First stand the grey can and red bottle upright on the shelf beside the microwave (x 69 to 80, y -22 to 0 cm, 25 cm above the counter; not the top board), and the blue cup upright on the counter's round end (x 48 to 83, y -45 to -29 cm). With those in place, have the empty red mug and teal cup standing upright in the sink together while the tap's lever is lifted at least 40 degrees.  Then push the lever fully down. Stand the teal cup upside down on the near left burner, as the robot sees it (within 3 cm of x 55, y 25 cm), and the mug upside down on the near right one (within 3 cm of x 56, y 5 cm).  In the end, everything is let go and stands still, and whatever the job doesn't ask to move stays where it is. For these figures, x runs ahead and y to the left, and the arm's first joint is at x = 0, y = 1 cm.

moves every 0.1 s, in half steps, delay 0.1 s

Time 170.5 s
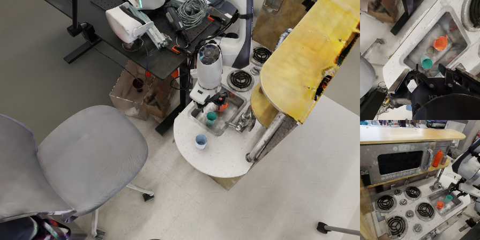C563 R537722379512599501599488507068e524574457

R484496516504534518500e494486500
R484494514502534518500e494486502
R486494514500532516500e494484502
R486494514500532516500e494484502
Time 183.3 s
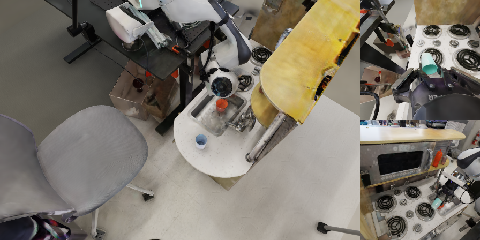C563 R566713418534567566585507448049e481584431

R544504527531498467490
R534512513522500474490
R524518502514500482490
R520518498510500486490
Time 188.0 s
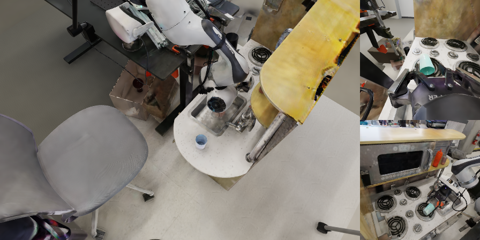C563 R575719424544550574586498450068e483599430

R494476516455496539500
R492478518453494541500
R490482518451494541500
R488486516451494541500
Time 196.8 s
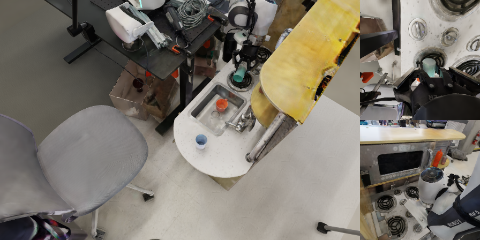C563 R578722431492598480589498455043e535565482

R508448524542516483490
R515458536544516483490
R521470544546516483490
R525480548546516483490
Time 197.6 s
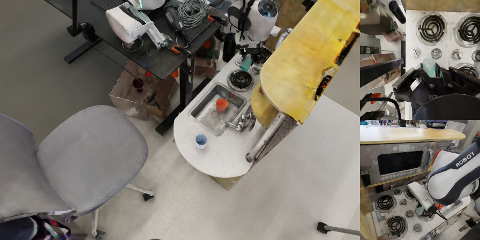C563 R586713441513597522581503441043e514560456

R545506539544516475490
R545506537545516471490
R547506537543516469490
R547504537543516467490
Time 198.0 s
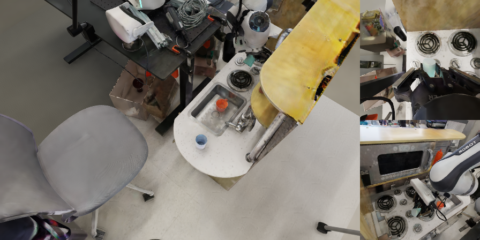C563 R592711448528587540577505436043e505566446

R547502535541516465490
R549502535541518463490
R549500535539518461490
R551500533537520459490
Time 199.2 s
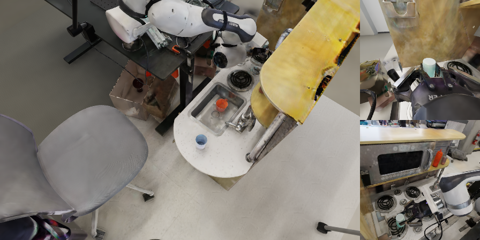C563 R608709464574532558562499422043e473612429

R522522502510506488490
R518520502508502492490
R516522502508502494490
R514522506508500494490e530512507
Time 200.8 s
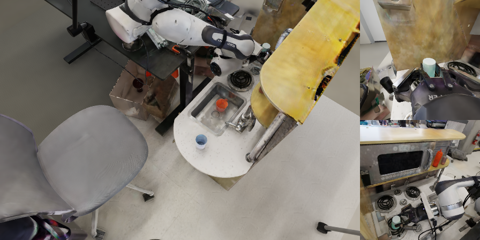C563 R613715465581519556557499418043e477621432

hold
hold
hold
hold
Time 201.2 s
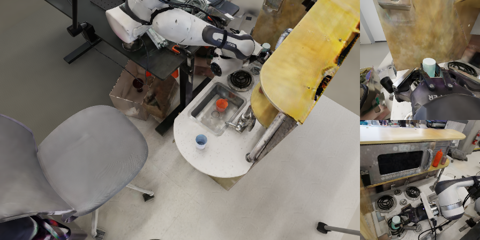C563 R613715465580519556557499418043e477621432

hold
hold
hold
hold
R498500502500500502523
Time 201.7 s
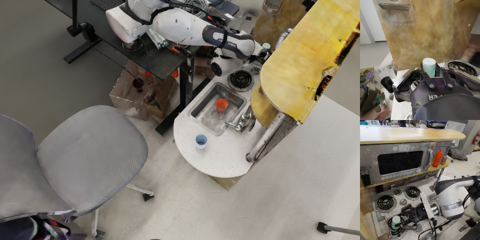C563 R613715465580520556558500418043e477620432

R498500502500500502523
R498500502500500500523
R500496502500500500516e522472496
R502474502500500500507e522454492
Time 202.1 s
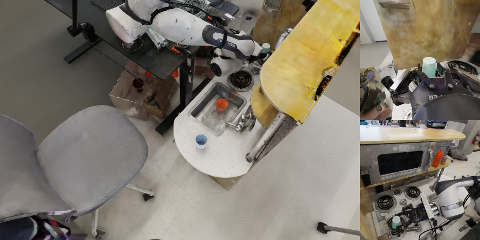C563 R612716465580520556557501418062e478620432

R502456502
R496426502490494504500
R488404502486494510500
R476400502478494522500e506346488
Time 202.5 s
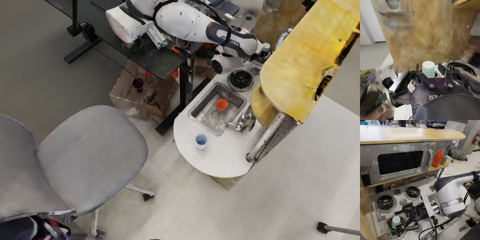C563 R613711465580521556557501418066e480612431

R466404501469492533500e516318500
R456416503463490541500
R450424505461490547500
R450430507459490549500
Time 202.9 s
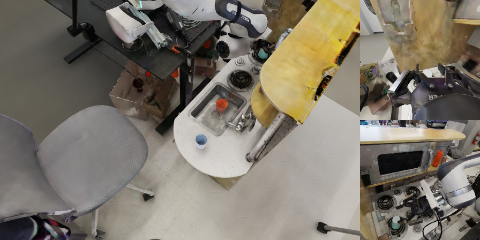C563 R610698464574538555560499420066e483591431

R448432505459490549500
R448432501459490549500
R444434495457492549500
R442436491457492549500
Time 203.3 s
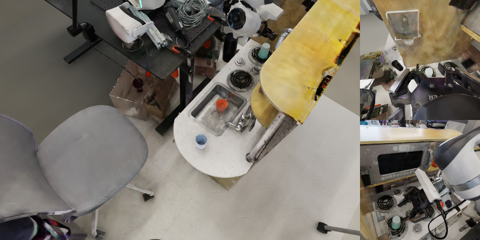C563 R606688466560562550564499423066e491564441

R442434491457492547500
R442434495459490545500
R442436499461490545500
R450458501473492532500
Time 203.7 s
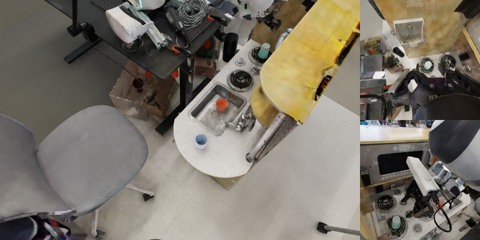C563 R601678464543583536567498426066e500541463

R458482503486496520500
R464506503496496512500
R466526497502496510500
R474532500502496508500
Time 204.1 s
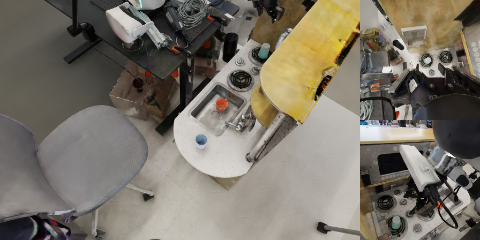C563 R598671464535590527567496426066e500532477

R480530504504494506500
R490524508504496504500
R498518508
R504510502
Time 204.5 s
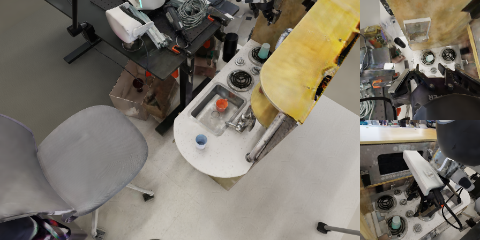C563 R595674464532591528569499427066e501532476

R506504500
R510498498
R512494498
R510494498
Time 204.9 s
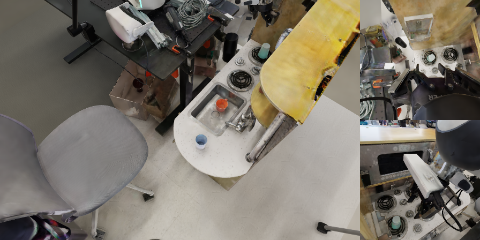C563 R594675464531590529569500427066e501533475

R506496500
hold
hold
hold
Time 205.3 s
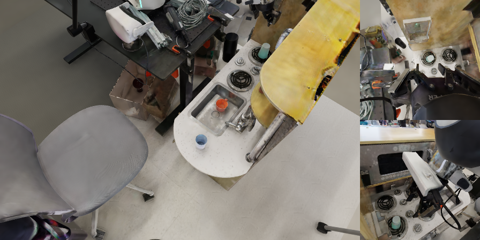C563 R595674464532590529569499427066e501533474

R500504498e502502498
R498510492498500502500e506506494
R498522480496500506500e512514488
R495538468494500510500e520522482
R491554452492500516500e530532475
R485572442490500520500e541542471
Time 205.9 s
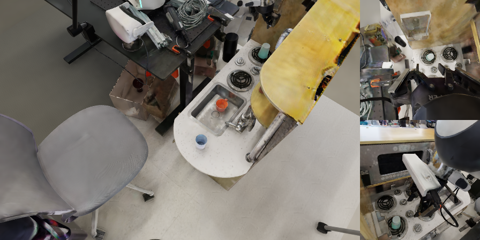C563 R594677462529592528569500428066e502535473

R481588434488498524500e549552469
R473600426484498528500e555560469
R465610417479498532500e561566471
R456616407475498534500e562572475
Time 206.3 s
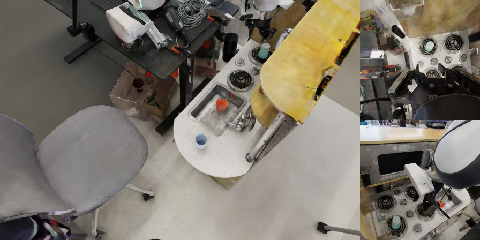C563 R589689451517596522569504428066e507541468

R446618399471496535500e564576479
R438618391467494535500e566580485
R432614383463492537500e566582491
R428606379459490537500e564582497
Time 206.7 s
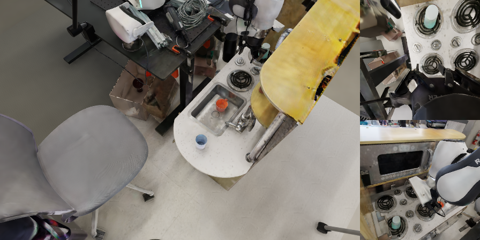C563 R579707436499600508569506428066e515552463

R430594375457488535500e562580501
R434580377455486533500e558578507
R440564379455484529500e554572511
R448548387458482527500e550566515
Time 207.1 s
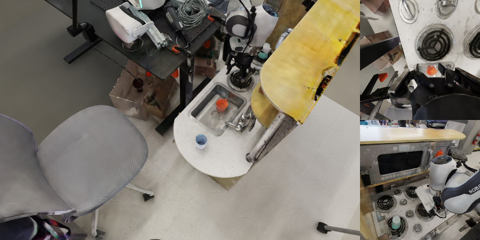C563 R565721418481597487572505431066e522563462

R458534397462482523500e544558517
R472522411468484519500e538548519
R483512430474486514500e530538519
R495506450480488510500e524526516
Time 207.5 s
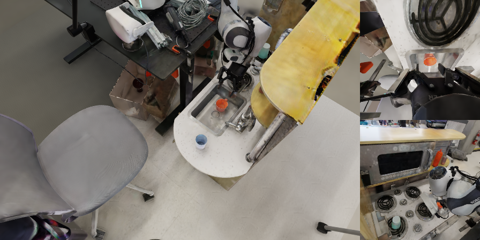C563 R556727403471590469576502435066e527571462

R504500472488492506500e516514514
R510496486492494504500
R512492494496494502500
R512492496496494502500
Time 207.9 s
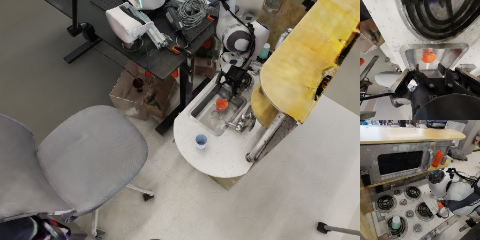C563 R554729399470588463578500437066e528574463

R510492496
R510492496
R508494498
R506496500
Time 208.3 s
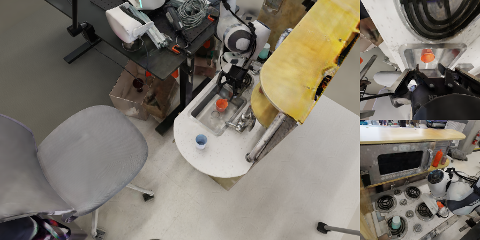C563 R555728399470587462579500438066e529574463

hold
hold
hold
hold
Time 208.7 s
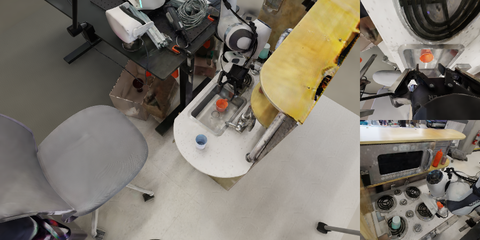C563 R556728399470587461579500439066e530574464

hold
hold
hold
R498506500502502498512
R498512500502502498512
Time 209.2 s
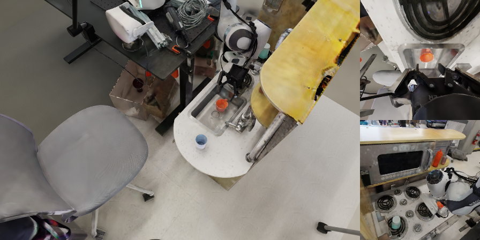C563 R556728398470587460579500439067e530574464

R496518498502502498509
R498522496
R500524494
R502526494
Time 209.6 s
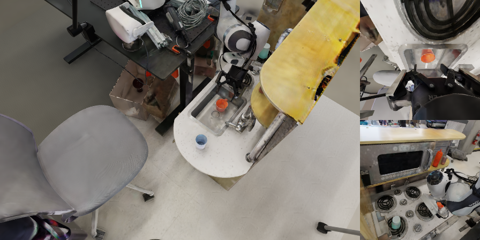C563 R555729398469587461579501439078e530575464

R502526494
R504526494
R504526494
R504526492
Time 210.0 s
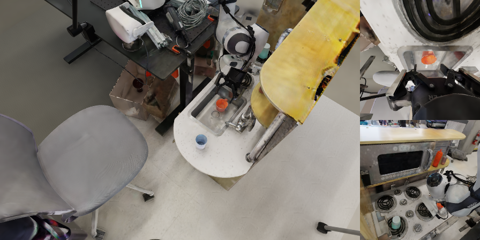C563 R554732398468586461579501439078e530578463

R504526492
R504526492
R504526492502500494500
R506526492502500494500
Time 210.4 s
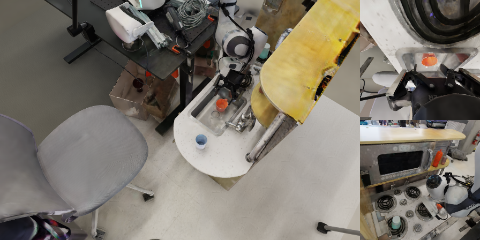C563 R553735397468586461579502438078e531580463

R506526492502500494500
R506526492500500494500
R506528492502500492500
R506528492502500492500
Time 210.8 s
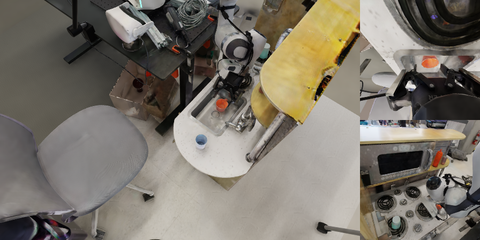C563 R552737397468586461579502438078e531583462

R506528492502500494500
R506528492500500494500
R508528492500500494500
R508524494502500494500
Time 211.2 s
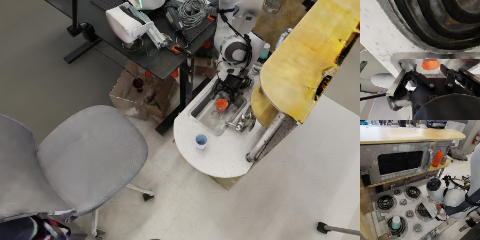C563 R552740396468586461579501438078e531585461

R508518494502500494500
R510512494502500494500
R510508496502500494500
R510506498502500494500
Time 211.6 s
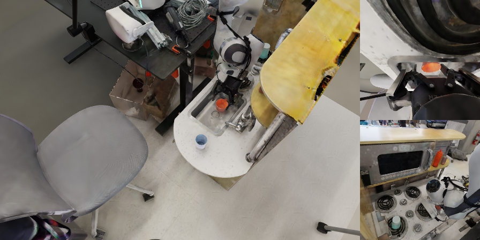C563 R552742396468586461579501438078e531587461

R508506498502500494500
R506506500502500494500
R504506500
R502504500
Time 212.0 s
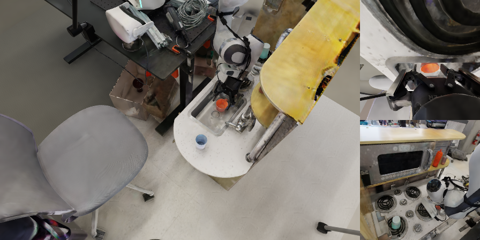C563 R553743395470587461579500438078e531588461

hold
hold
hold
hold
R500498502500500500460
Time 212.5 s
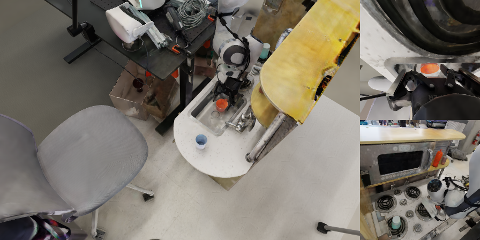C563 R553743395470587462579500438078e530588460

R500498502500500500460
R500498502500500500460
R500498502500500500460
R498500502500500500460
